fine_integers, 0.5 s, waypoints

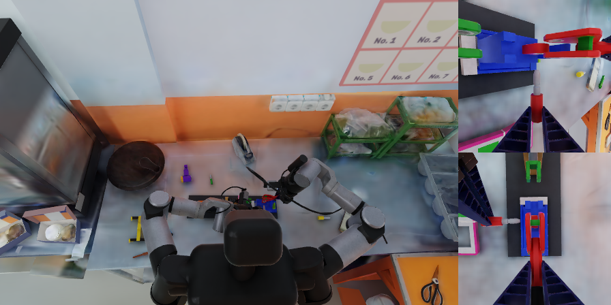R 366 -208 151, 2 36 -93, 100 -4 1, 14. L 298 -144 99, 26 -68 -68, -3 -71 70, 14. Camera -100 49 1320, 53 -3 -85, -5 -100 1
36551,-20822,15059,-20648,-19822,-3978,1407,29816,-14412,9938,23401,892,3293,1394

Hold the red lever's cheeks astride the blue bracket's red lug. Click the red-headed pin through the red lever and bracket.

36504,-20841,14053,-20571,-19802,-4068,0,29824,-14398,9927,23410,901,3291,0
